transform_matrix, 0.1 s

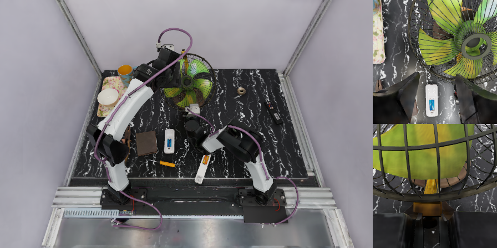R 403 8 74, 99 8 -10, 8 -100 2, 22. L 417 99 298, 76 -2 -65, -1 -100 2, 56. Camera -176 9 951, 51 2 -86, 1 -100 -2
right matrix: 0.098 0.083 0.992 0.403 0.028 -0.996 0.081 0.008 0.995 0.020 -0.100 0.074; gripper: 0.022
left matrix: 0.645 -0.012 0.764 0.417 0.007 -1.000 -0.021 0.099 0.764 0.019 -0.645 0.298; gripper: 0.056

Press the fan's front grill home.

right matrix: 0.098 0.083 0.992 0.403 0.029 -0.996 0.081 0.008 0.995 0.021 -0.100 0.074; gripper: 0.000
left matrix: 0.664 0.042 0.747 0.424 0.045 -0.999 0.016 0.071 0.747 0.023 -0.665 0.291; gripper: 0.055
